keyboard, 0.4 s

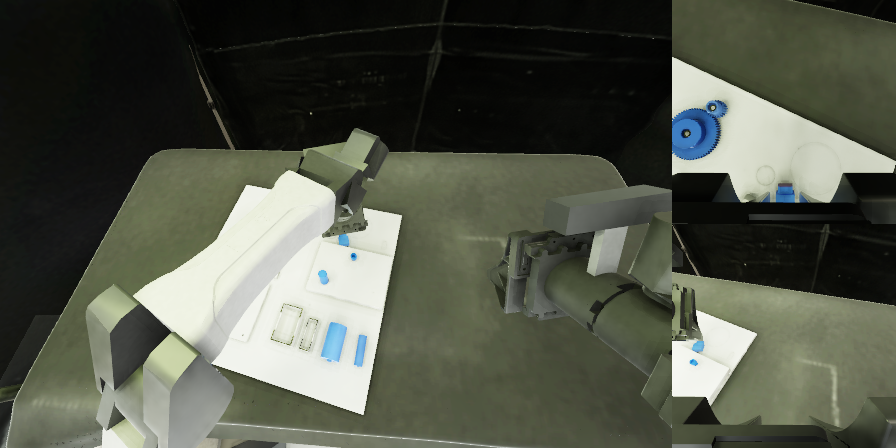R 222 382 141, -11 62 78, 99 0 14, 48. L -15 500 283, -7 88 47, 99 -1 17, 30. Camera 543, -5 86 52, 100 5 0

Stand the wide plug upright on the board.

R> z2 L> s1
